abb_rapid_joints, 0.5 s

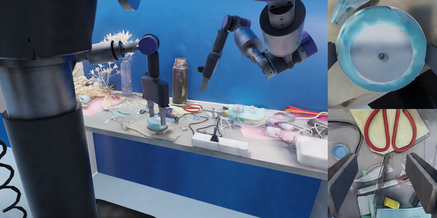R joints 154 -66 -116 -55 51 100 -64, 648 -229 137, 8 26 -96, 100 -2 8, 46. L joints 39 115 -36 -55 -26 98 -38, 388 -91 56, 6 -4 -100, -60 -80 -1, 84. Camera -386 -418 426, 87 33 -36, 36 -93 0
T_ROB_R: MoveAbsJ [154.1,-66.3,-116.2,-54.6,51.2,100.3,-64.0], vmax, fine, tool0;
T_ROB_R: g_MoveTo 45.6;
T_ROB_L: MoveAbsJ [39.2,115.1,-36.2,-55.1,-26.5,98.1,-38.3], vmax, fine, tool0;
T_ROB_L: g_MoveTo 84.1;

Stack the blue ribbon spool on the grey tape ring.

T_ROB_R: MoveAbsJ [154.0,-66.7,-116.1,-54.6,51.2,100.2,-63.4], vmax, fine, tool0;
T_ROB_R: g_MoveTo 45.3;
T_ROB_L: MoveAbsJ [38.2,113.9,-32.7,-55.5,-30.0,97.1,-40.5], vmax, fine, tool0;
T_ROB_L: g_MoveTo 69.6;
